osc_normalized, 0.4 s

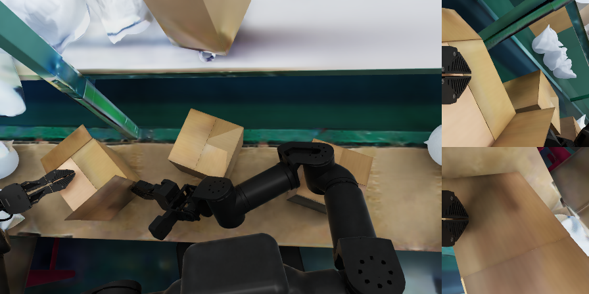R 314 277 116, 35 80 -49, 66 17 74, 2. L 371 440 209, 41 -82 -41, -90 -28 -33, 3. Camera 150 -30 1043, 26 2 -96, -16 -99 -6

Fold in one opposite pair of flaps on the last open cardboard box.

[0.181, -0.054, 0.026, -0.026, -0.052, -0.050, 0.94, 0.000, 0.000, 0.000, 0.000, 0.000, 0.000, 0.95]
